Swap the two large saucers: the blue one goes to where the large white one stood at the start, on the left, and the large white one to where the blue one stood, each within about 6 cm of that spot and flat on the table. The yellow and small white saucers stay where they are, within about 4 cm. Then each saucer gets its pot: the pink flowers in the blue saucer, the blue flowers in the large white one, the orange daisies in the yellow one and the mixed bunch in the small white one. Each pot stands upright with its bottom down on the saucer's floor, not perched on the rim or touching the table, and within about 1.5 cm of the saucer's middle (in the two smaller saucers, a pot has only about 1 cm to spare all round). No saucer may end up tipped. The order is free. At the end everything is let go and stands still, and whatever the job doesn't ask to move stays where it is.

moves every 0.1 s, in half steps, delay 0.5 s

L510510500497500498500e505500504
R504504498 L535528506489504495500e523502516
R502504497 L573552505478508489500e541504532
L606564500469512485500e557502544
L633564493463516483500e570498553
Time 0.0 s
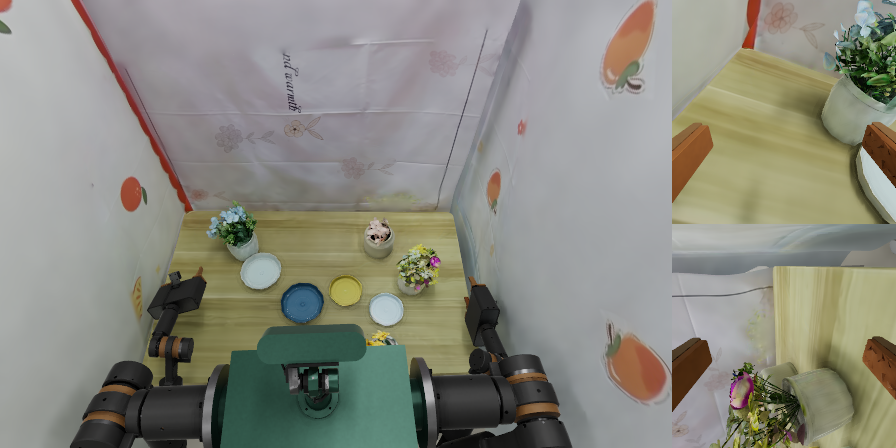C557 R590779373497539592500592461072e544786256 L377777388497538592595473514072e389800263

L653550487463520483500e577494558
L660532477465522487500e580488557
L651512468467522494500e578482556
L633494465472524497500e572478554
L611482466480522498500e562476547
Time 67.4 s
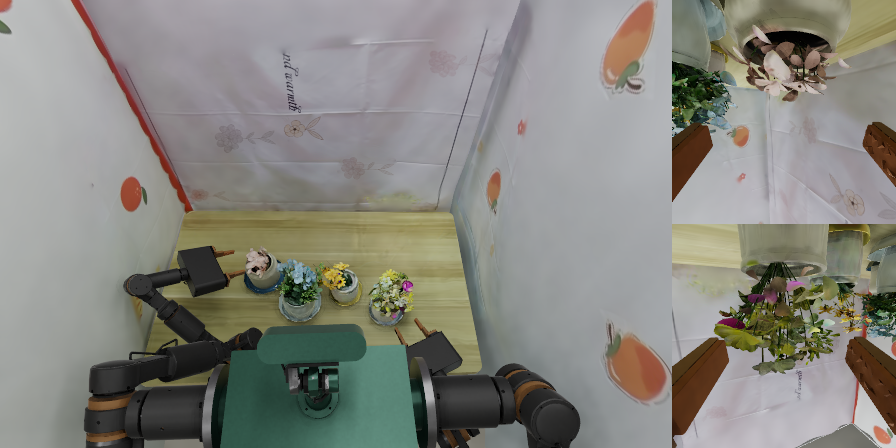C557 R540775344460519590409500459055e588751204 L417767390577543547447501585072e419778325

R502500497
R504500495
hold
hold
hold
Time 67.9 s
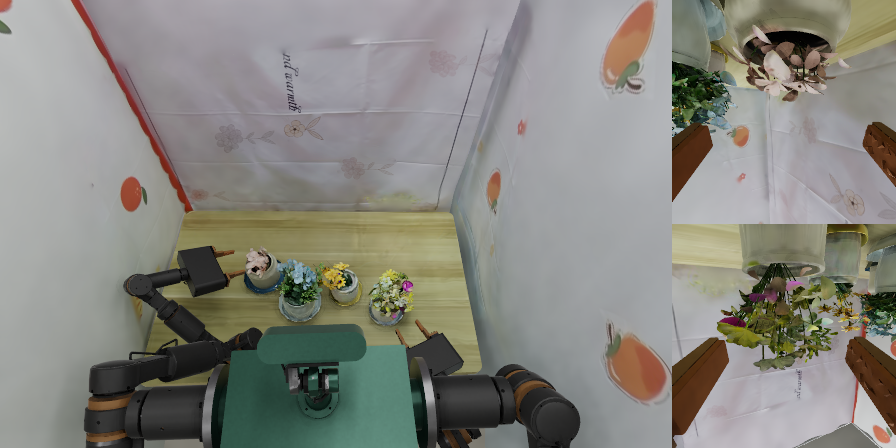C557 R541774342460519589409500459055e588749203 L417767390577543547447501585072e419778325

hold
hold
hold
hold
hold
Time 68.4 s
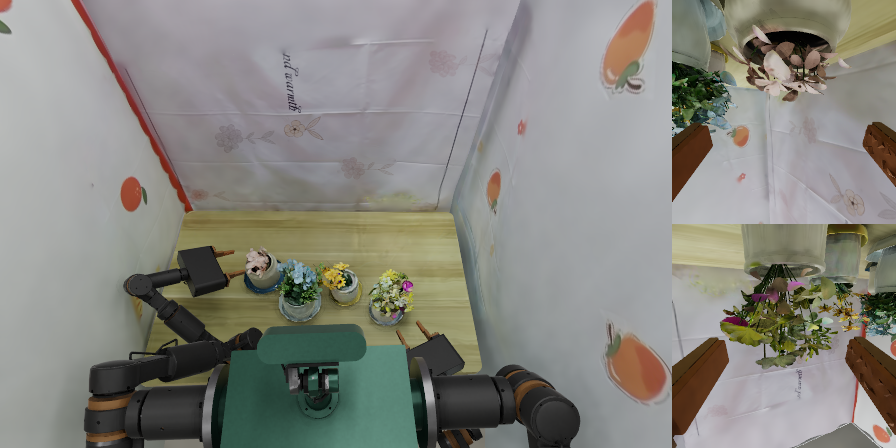C557 R541774342460519590409500459055e588748203 L417767390577543547447501585072e419778325

hold
hold
hold
hold
hold
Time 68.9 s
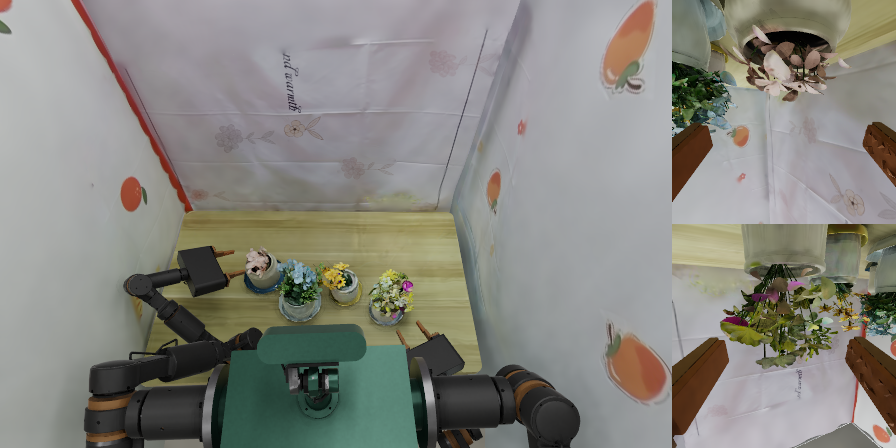C557 R541774342460519590409500459055e588748203 L417767390577543547447501585072e419778325

hold
hold
hold
hold
hold
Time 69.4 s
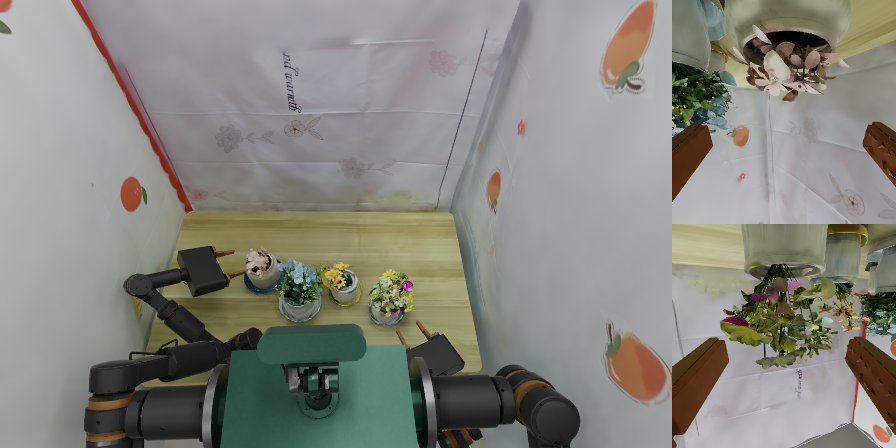C557 R541774342460519590409500459055e588748203 L417767390577543547447501585072e419778325

done
